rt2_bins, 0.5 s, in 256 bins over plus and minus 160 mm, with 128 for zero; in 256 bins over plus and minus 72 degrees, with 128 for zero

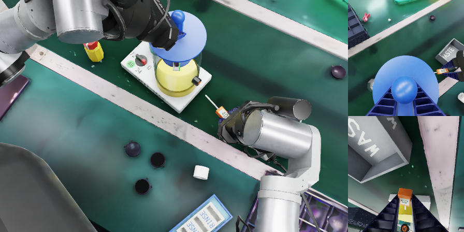R 466 45 60, 14 39 -91, -99 1 -15, 23. L 461 225 261, 66 -15 -74, -22 -97 0, 22. Camera 188 -68 869, 21 24 -95, 75 -66 0

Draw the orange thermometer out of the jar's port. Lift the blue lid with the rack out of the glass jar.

0 121 127 98 124 130 120 255 128 128 164 128 128 128 255
